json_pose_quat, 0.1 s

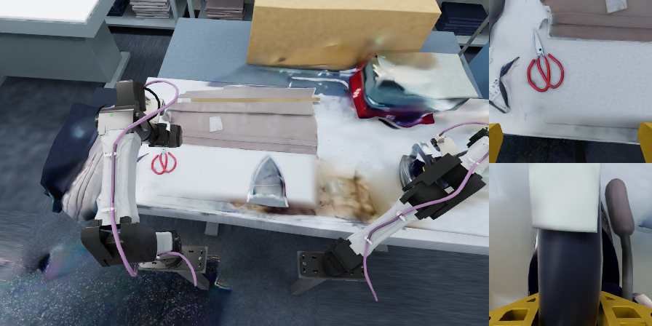R 302 -595 109, 28 7 -96, 19 -98 -1, 28. L 286 285 271, 46 0 -89, 0 -100 0, 92. Camera -164 12 926, 50 3 -87, 5 -100 0
{"right": {"position": [0.302, -0.595, 0.109], "rotation": [0.020, -0.985, -0.096, -0.142], "gripper": 0.028}, "left": {"position": [0.286, 0.285, 0.271], "rotation": [0.001, -0.971, -0.001, -0.237], "gripper": 0.092}}

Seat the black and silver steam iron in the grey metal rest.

{"right": {"position": [0.305, -0.594, 0.111], "rotation": [0.020, -0.984, -0.100, -0.146], "gripper": 0.000}, "left": {"rotation": [0.000, -0.972, 0.000, -0.236], "gripper": 0.093}}
